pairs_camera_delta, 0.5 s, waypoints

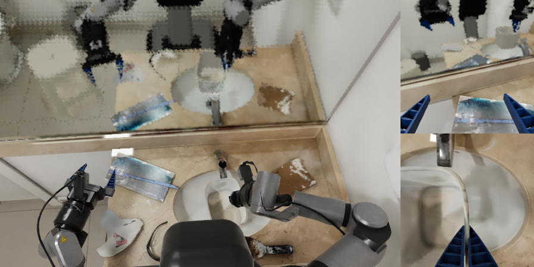R 154 240 1169, -11 22 97, 97 -17 15, 4. L -352 128 1113, 20 -72 66, 98 19 -9, 101. Camera 1259, -1 -46 -89

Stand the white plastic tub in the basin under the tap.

R: position x=+4 y=+51 z=+91 rotation rx=-0.4 ry=+3.7 rz=+6.8 grip=-4
